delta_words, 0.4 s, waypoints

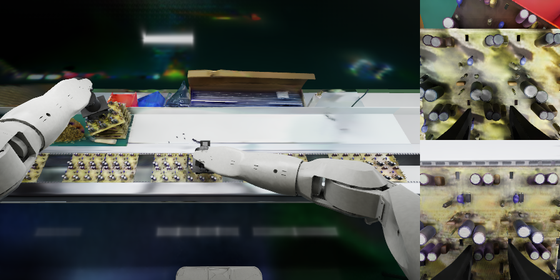R -15 844 387, 1 97 26, 100 -1 -1, 36. L -477 720 583, -12 97 23, 88 -1 48, 37. Base. Head 0 58. Camera 861, 0 84 54, 100 0 0

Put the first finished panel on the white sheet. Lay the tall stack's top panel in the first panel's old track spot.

R left 2 up 2 away 4 tipaway 0 open 1 L right 2 down 4 tipaway 0 close 1 B500500500
